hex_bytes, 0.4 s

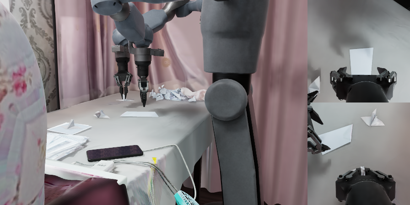R -146 239 1303, 4 98 -19, -97 8 22, 12. L -46 246 1166, 0 100 0, 11 -1 -99, 95. Camera 294, 0 20 98, 100 0 0

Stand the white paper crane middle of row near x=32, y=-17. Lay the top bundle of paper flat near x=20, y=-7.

7D080C916800800800E84706C8B6CF7F2715789215
